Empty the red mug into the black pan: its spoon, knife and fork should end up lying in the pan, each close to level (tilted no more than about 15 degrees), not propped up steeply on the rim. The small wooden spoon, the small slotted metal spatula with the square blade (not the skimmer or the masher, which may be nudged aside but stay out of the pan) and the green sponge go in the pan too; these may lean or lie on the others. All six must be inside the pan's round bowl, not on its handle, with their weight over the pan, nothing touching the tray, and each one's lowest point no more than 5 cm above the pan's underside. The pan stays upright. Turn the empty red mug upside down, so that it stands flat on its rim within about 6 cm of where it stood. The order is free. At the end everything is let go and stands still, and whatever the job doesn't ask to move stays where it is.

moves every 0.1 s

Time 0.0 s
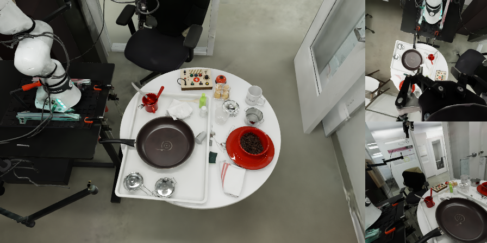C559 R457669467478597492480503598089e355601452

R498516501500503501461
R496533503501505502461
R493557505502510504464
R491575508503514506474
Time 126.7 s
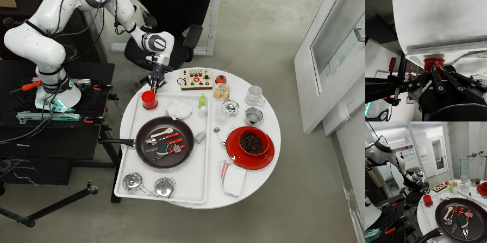C559 R456806484472562427594504467013e397674518

R505509494493500498490
R504509494495501499490
R502509495496501500490
R501509495497501500490
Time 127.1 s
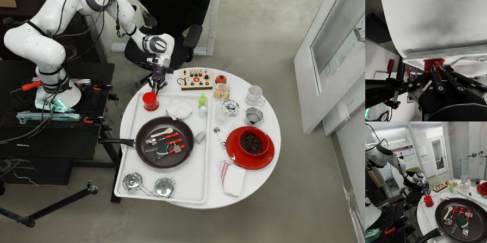C559 R457809484473560425595502468013e397679518

R500507495
R499504495
R499502495
R499501495
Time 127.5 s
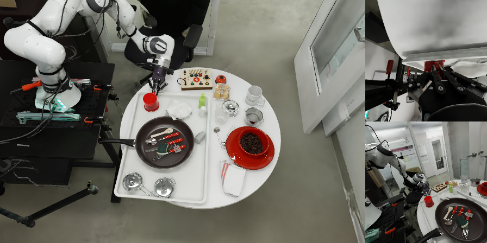C559 R457810484473559424595501468013e397680518

R499501495
R499501496
R498501496
R498501499
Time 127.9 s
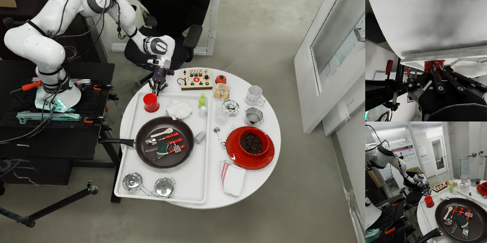C559 R458810483473559424594500467013e398681518

R497501500
R498500502
R498500503
R498500503
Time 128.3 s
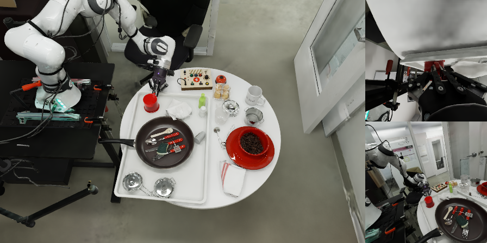C559 R458810482472558423594501467013e399681517

R498500502
R498499501
hold
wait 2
R499499499501500500540
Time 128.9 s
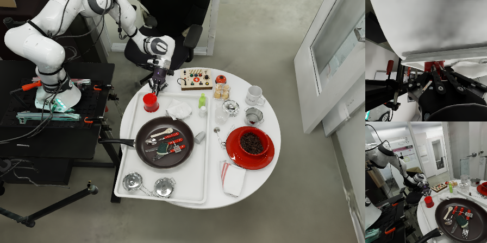C559 R457810483472558424594501467013e399680517

R499498499501500500540
R499498498500500500540
R499499499500500500540
R503491507503500499540
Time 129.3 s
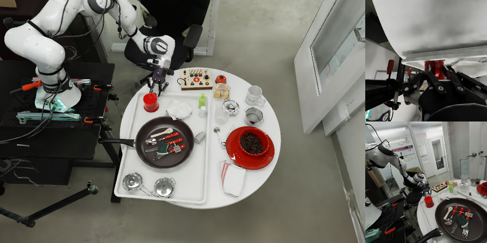C559 R457809483472559424594501466045e399679517

R507482516505500498540
R509468524508500497539
R510458527510499497530
R508448523511499496522
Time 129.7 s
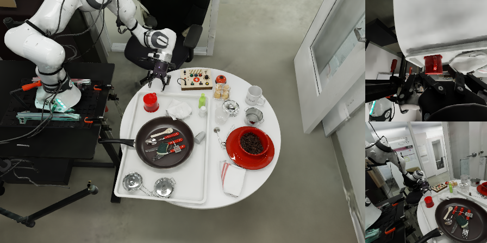C559 R460801490473564428594500465080e398671516

R506443518511498496513
R502447511510498497500
R499454507509498498500
R498467503507497499500
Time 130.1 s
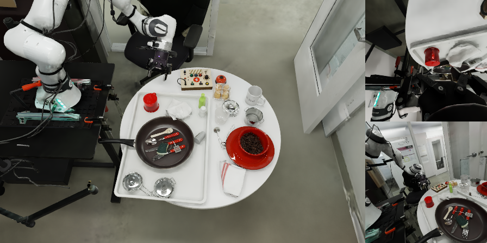C559 R462786495475572435593500464089e394656515

R498477501506497499500
R499488499503497500500
R500494498502497500500
R502498498501496500500
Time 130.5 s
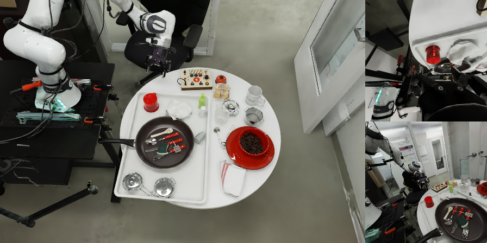C559 R461781495474574438593501463089e393650513

R503500499501496500500
R504500499500496500500
R504499500500496500500
R504499500500497500500
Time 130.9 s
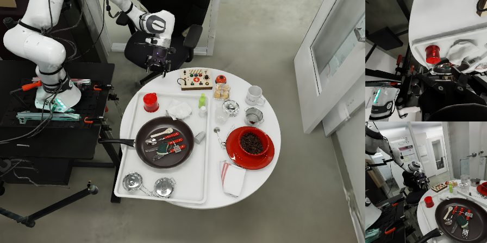C559 R461781495476574437594501465089e392650513

R503501500
R502502500
R501503499
R501503500
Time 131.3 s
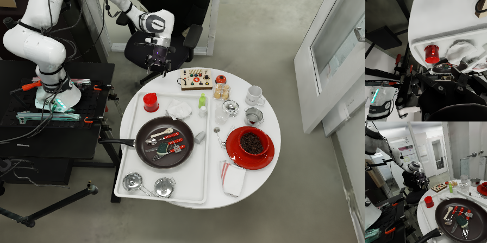C559 R461781495477574437594501467089e391650514

R501503500
R500503501
R501502501
R501501502
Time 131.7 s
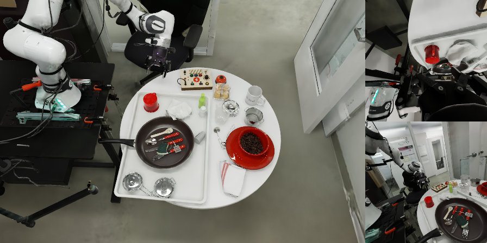C559 R461781494476574437594501467089e391650514

R501500502
R502500502
R502500502
hold
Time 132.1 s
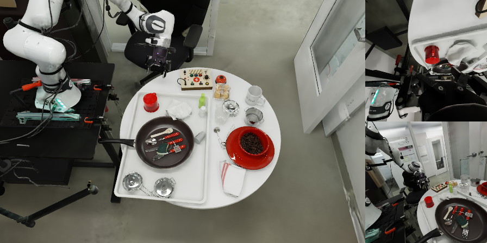C559 R461781495477574437594501467089e391651514

hold
hold
hold
hold
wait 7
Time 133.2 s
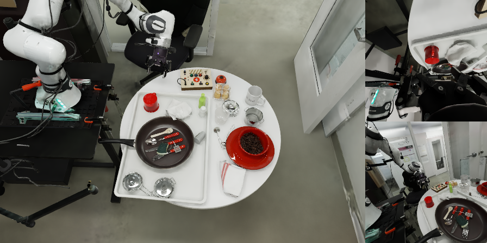C559 R462782495477574437594501467089e391651514

hold
hold
hold
hold
